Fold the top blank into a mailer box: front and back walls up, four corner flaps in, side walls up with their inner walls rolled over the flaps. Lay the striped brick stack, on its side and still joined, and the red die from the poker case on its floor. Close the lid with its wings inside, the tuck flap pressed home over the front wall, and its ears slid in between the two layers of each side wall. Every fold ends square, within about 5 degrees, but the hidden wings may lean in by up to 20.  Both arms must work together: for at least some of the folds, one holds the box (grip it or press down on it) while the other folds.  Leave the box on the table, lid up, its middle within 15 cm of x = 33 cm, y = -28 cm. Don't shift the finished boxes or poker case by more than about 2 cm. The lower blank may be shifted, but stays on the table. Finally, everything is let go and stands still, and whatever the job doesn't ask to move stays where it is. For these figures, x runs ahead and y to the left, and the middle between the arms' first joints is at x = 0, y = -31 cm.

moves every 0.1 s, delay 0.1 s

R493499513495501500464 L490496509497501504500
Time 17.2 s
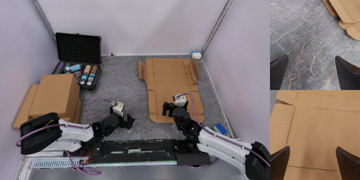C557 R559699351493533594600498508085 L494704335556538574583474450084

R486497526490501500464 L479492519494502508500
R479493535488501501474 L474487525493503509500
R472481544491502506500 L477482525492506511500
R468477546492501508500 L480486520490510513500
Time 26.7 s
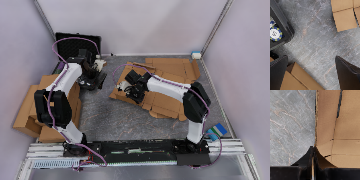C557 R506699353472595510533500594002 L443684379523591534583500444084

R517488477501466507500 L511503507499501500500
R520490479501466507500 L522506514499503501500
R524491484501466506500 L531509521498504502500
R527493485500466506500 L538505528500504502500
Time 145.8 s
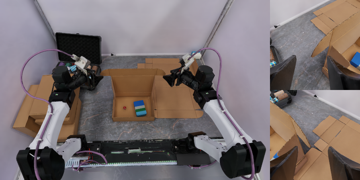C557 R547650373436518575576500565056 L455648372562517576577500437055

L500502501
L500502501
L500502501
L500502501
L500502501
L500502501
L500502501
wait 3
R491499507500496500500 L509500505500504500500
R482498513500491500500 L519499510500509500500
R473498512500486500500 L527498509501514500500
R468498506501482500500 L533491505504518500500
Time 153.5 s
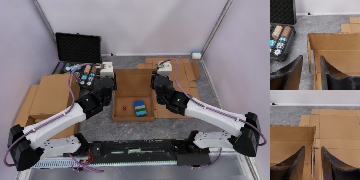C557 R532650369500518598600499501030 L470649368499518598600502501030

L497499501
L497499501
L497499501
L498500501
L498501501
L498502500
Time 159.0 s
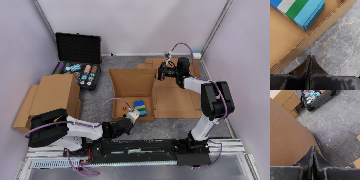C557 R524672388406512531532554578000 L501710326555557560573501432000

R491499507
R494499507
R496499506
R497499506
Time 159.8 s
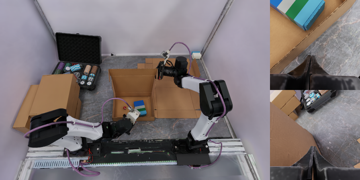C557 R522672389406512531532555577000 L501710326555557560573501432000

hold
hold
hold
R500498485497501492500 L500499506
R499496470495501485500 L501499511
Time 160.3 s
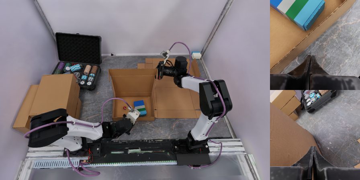C557 R521672389406512531532555577000 L501710326555557560573501432000

R499495469495501485500 L501499511
R501492464497500485500 L503498507
R504498465497501485500 L506496502
R504511459493501484500 L507495501
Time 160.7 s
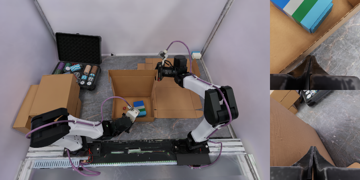C557 R520669382408524531540553575000 L500711328553559561574502433000

R502515452493501483500 L506495501
R503520449493501484500 L504491487
R505528447492501483500 L501486473
R507529460492501487500 L500486475
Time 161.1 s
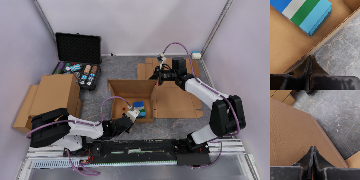C557 R519668373412535532546550573000 L500711328554559561574502433000

R507531464492501486500 L495486470
R508533466492501486500 L489489471500494501500
R507529470494501488500 L488493477500494503500
R507528471495502491500 L488489473500494502500
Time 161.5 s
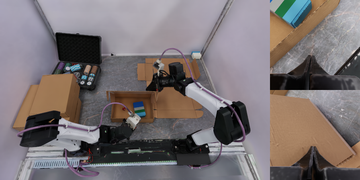C557 R519675363418548530553548570000 L502707316559557557570500428000

R508527474496505493500 L486489474501493502500
R508523478497504494500 L486492479501493502500
R506522480498506496500 L487494489501494502500
R505521483499508498500 L487498505502492502500
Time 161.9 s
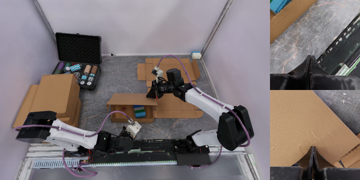C557 R520681356422554530558546567000 L502704306560557556569499427000

R505527482499510499500 L489498508502493502500
R505528482499511499500 L492497506502495501500
R504527488500512499500 L493496505502496501500
R504526491500512500500 L495496504502497500500
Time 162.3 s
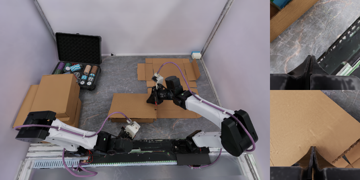C557 R521688351425557535563546563000 L500704306557558558571500430000

R503522495501510500500 L498482505
R504519497501509501500 L499469505
R503515499502506501500 L501466507
R503514499502504501500 L499471510
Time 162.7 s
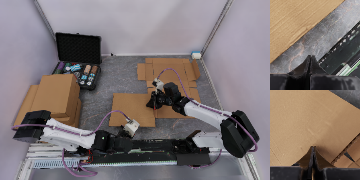C557 R521695349429558541569545556000 L500698307557556561574499432000

R506515497 L495490517501500505500
R508518494 L494502520501502507500
R508517493 L498506512500504506500
R508514494 L502506509499506504500
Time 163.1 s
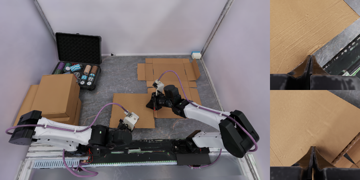C557 R521697348429556543570545556000 L499691314553555565577500437000

R506510496 L505507505498507502500
R506510496 L507507507498506501500
R505510495 L508507507499506500500
R506510495 L508508504499507500500
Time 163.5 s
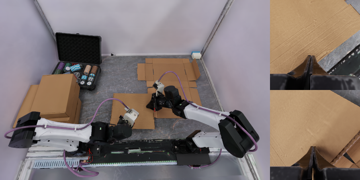C557 R521698348429555543569545556000 L498692318551556565577502437000

R505509495 L508510503499507500500
R504506497 L506512503498506501500
R503503498 L505514503498506502500
R503503498 L504514501498506502500
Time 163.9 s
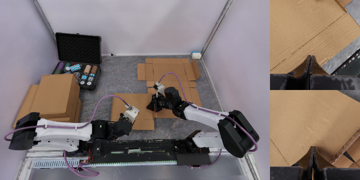C557 R522700347429555543569545556000 L499691321553556564577501436000

R503503498 L504513498499506501500
R503503498 L504512496499506501500
R503503498 L503512495499506501500
R503503498 L502513495498506502500
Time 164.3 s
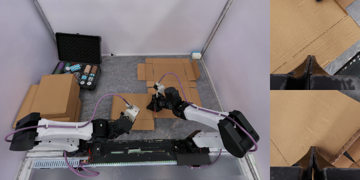C557 R522700347429555543569545556000 L500691322553556564577501436000

R502503498 L501514495498505502500
R502503498 L501512496499504502500
R502503498 L501508497499503501500
R501503498 L502502498
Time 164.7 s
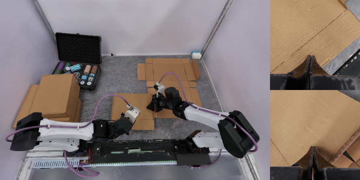C557 R522700347429555544569545556000 L500694321554557562575501433000

R501503498 L502499499
R501503498
R501503498
R501503498
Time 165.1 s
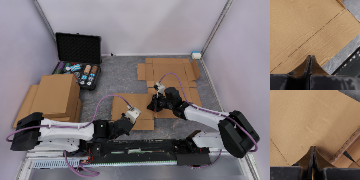C557 R522700347429555544569545556000 L501694321556557560573501432000

R501503498
R501503498
R501503499
R501502499
R501502499
R501502499
R501502499
R501502499
R501502499
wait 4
L494508492500501501500
L490515484500503501500
L490522486
L497521490
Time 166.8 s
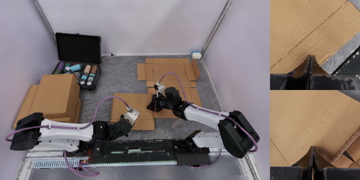C557 R522700347429555544569545556000 L498698319555559559572503431000

L504517500501500496500
L509516505501500495500
L510514509501500494500
L511511512501500494500
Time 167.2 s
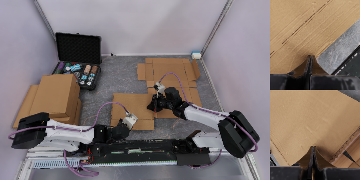C557 R522700347429555544569545556000 L495706317554561559571504430000

L512506514500501494500
L513503513500503494500
L513499508500504495500
L512498506500504495500
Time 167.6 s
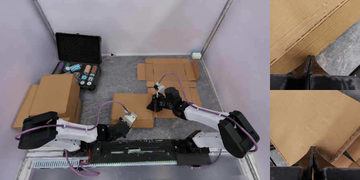C557 R522700347429555544569545556000 L495711322552560561574504433000

L512498505500505496500
L510499507500504497500
L509500504500504497500
L508499504500504498500
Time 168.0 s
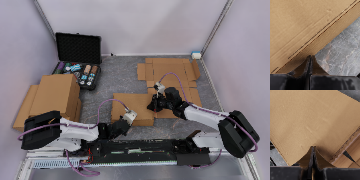C557 R522700347429555544569545556000 L496711325554559561574502432000

L508498504500504497500
L508498506500503498500
L508498504500503498500
L508498501500504498500
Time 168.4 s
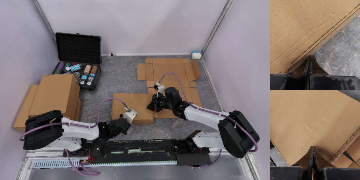C557 R522700347429555544569545556000 L496712327554559560574502432000

L509496500500504497500
L509495500500503497500
L509495500500503497500
L508495500500503497500
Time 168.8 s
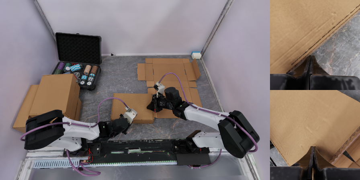C557 R522700347429555544569545556000 L496712327554559560573502432000

L508496500501502497500
L506496500
L505497500
L503497500
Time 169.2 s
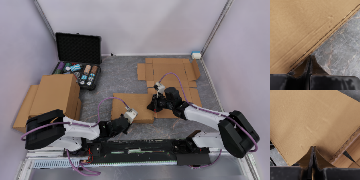C557 R522700347429555544569545556000 L498712327556558559572501430000

L502498500
L501499500
L501499500
R501486499 L499495490
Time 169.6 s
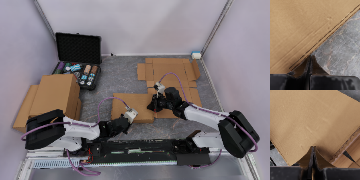C557 R522700347429555544569545556000 L498711327557557559572501430000

R502471499 L498492480
R501467499 L496491478
R505460500505497500500 L487489485499497501500
R506451503512494502500 L477491495499494502500
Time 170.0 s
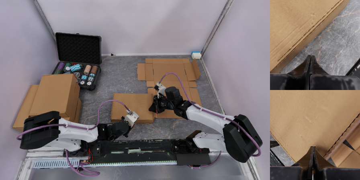C557 R525699344432562539572545552000 L500709322560556557568500427000

R514450500517491503540 L464488502499492503540
R519452496519489503540 L456486504499492504540
R516459494518488504530 L454493505499492506532
R517465491517487503500 L448499507498491509500
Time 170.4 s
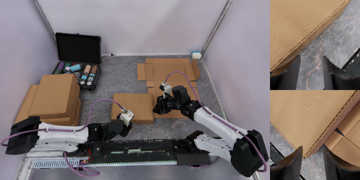C557 R535693340435564541573538556039 L495699321562551559571496429039

R519468487516486502500 L444505507497492512500
R520470487516486502500 L444505506497492512500
R510472492515487503500 L446500504497493510500
R497474499513489505500 L449500502497496511500
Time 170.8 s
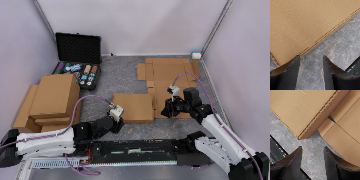C557 R544690336435564541571533562040 L484694324558550564576496435040

R489475505511490506500 L453499501496497510500
R487474511512493507500 L466499499496498509500
R488473514512495507500 L473498496496500508500
R488472516513496507500 L477498495497501507500
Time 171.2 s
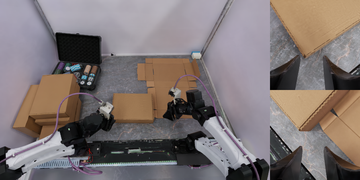C557 R546690331433565537567531567040 L471691327551551569581497442040

R489473517513497507500 L478495497497500505500
R491476517512498506500 L480493498498500503500
R493482514510499504500 L484495497498501503500
R496489511507499502500 L486496496498501503500
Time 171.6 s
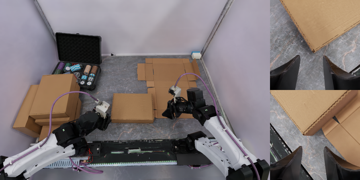C557 R544686333429559538564531571040 L465689327548554569582499443040

R498493508505500501500 L488496496498501503500
R499497505 L489495496498501502500
R500499502 L489494497
L491495497
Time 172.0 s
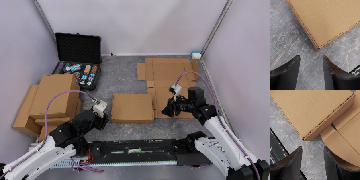C557 R543683335428556541563528573040 L462689327547555569583500444040

R501502499 L494496496
R501502499 L497497495
R501502499 L498497495
R501502499 L498496496
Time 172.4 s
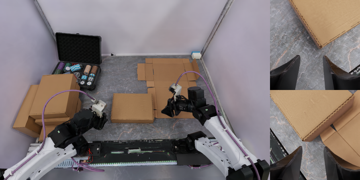C557 R543683336428555541563528573040 L461688327547556569582501443040

R501502499 L497496496
R501502499 L498496497
R501502500 L498499498
R501502500 L498501499
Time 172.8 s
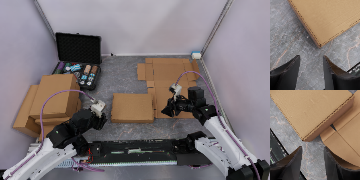C557 R543683336428555541563528573040 L461687326548555568582500442040

R501502500 L499502500
R501502500
R501501499
hold
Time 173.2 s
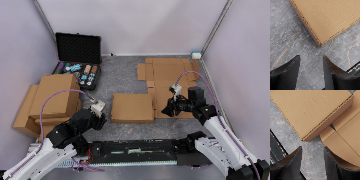C557 R543683336428556541563528573040 L460688326547557568582500443040

hold
R500502499
hold
hold
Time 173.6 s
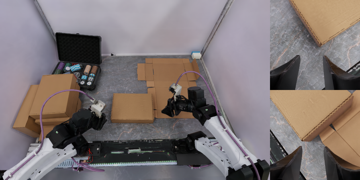C557 R543683336428556542563528572040 L460688326547557568582500443040

hold
hold
hold
hold
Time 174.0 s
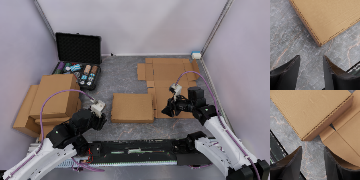C557 R543683336428556541563528572040 L460688326547557568582500443040

hold
hold
hold
hold
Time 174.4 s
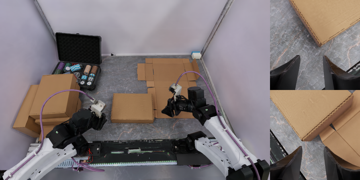C557 R543683336428556541563528572040 L460688326547557568582500443040

done
